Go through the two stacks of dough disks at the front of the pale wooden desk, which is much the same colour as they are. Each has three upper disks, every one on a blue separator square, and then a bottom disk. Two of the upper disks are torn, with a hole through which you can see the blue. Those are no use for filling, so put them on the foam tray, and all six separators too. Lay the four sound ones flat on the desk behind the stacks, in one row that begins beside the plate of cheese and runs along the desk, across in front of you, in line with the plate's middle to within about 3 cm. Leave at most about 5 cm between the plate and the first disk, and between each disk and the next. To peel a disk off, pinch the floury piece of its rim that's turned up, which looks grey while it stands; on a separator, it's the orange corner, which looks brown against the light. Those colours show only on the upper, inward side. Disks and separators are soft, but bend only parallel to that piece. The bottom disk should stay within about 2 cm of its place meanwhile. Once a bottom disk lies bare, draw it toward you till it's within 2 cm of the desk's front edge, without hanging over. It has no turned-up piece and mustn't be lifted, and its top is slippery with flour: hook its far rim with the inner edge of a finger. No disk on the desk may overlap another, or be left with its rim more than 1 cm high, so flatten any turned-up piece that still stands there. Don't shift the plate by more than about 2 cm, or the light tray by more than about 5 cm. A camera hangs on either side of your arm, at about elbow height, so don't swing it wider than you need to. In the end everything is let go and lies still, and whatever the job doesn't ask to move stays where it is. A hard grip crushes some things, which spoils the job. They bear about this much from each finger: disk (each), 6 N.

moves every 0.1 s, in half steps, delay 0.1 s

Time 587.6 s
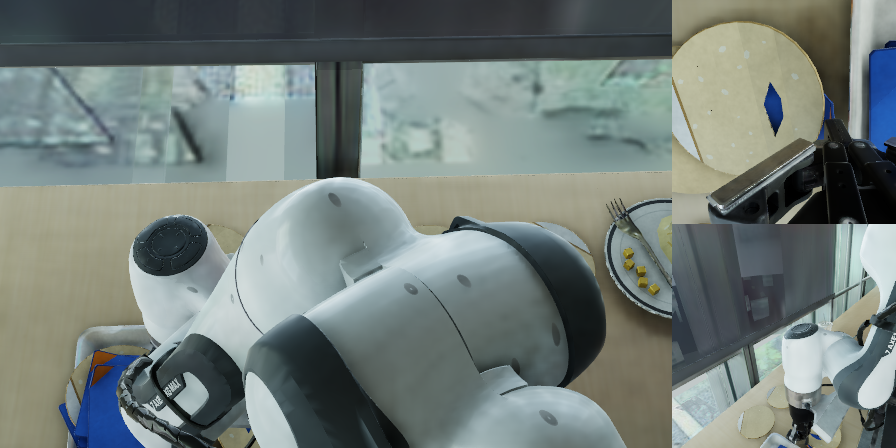C557 R461795377500600500400500501002e512643319

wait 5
R490494500500504500498
R479488501500508500498
R469482504500510500498
R459480506501510498498
R455480508501510498498
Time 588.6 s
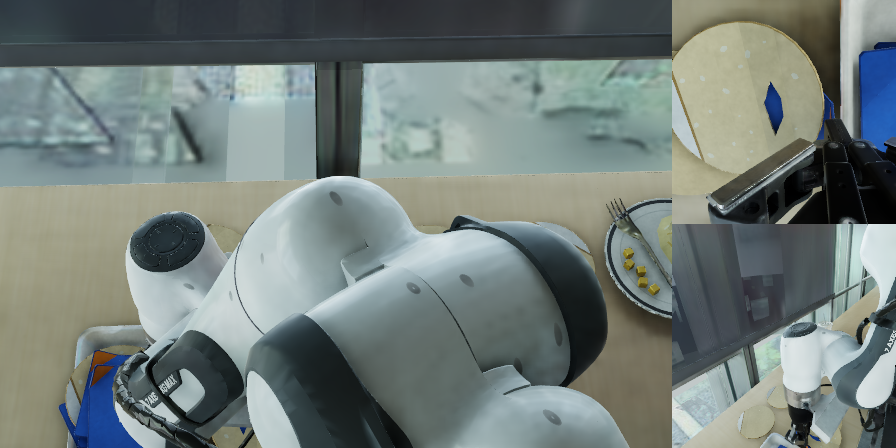C557 R460794376499600499400499502002e512643319

R451484507502510497498
R449488506502510497498
R448492505502510497498
R447496506503508500498
R447498506503508500498
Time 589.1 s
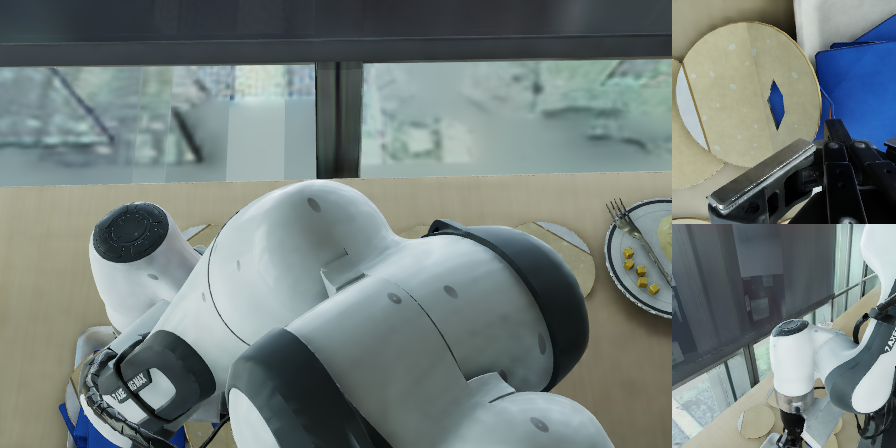C557 R452791376500600499400500504002e509643318

R445502508503508500498
R445506508501508498498
R443508508501506498498
R441512510501506498498
R443514511503506500498
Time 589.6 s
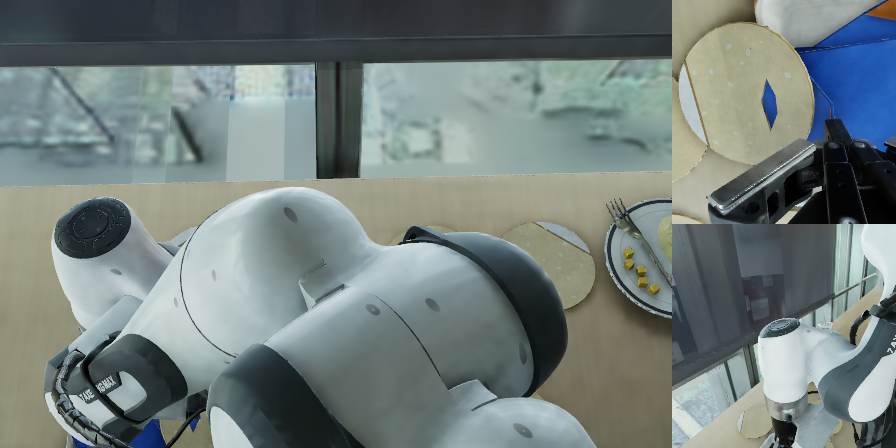C557 R444788376500600499400500504002e506643316

R447516512503508500498
R453516511503508500498
R464516510503508500498
R468516511503508500498
R468516511501508498498
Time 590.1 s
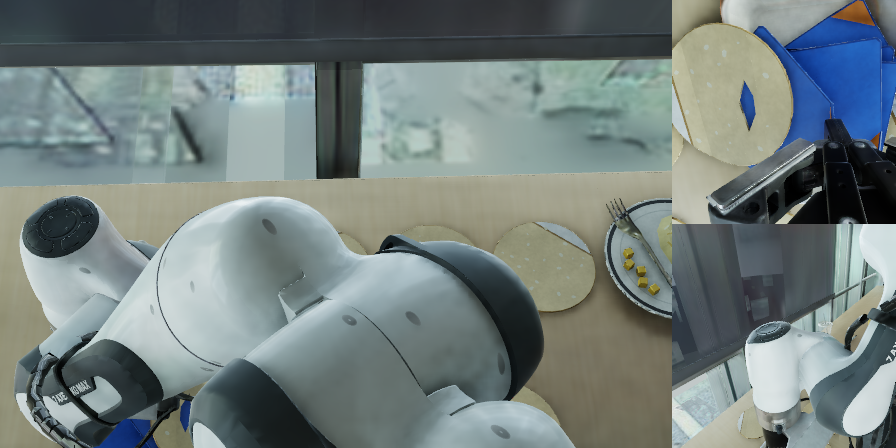C557 R438787376499600499400499505002e504645316

R467514509501506498498
R464514510503506500498
R467516509503506500498
R473516509503508500498
R478518508503508500498
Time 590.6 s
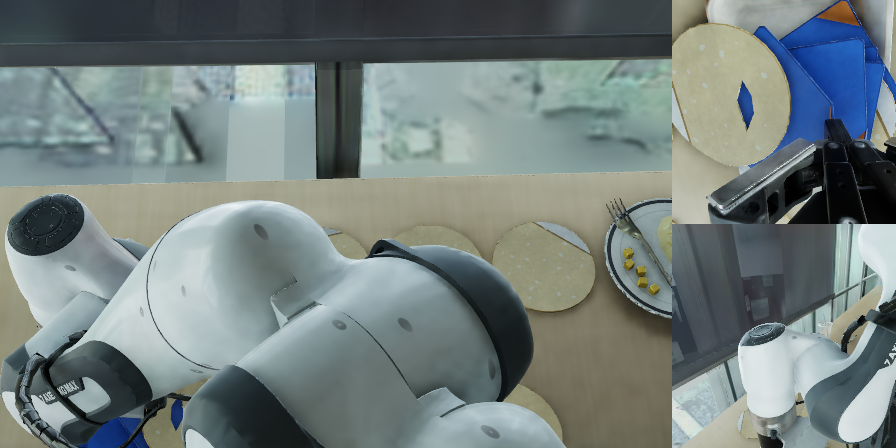C557 R435787376499600499400499504002e503647315

R483516509501508498498
R485516509501508498498
R485516509503506500498
R485516509503506500498
R487516507
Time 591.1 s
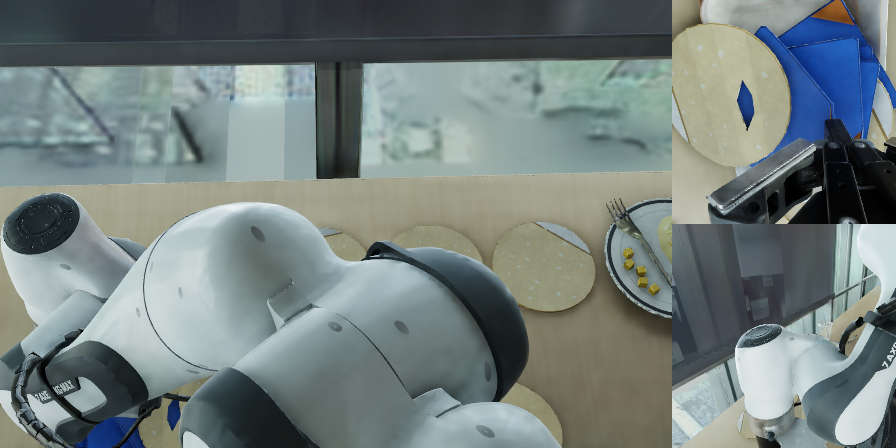C557 R434787376499600499400500506002e502648316

R492512507
R497506508
R502502507
R505498507
R505496504
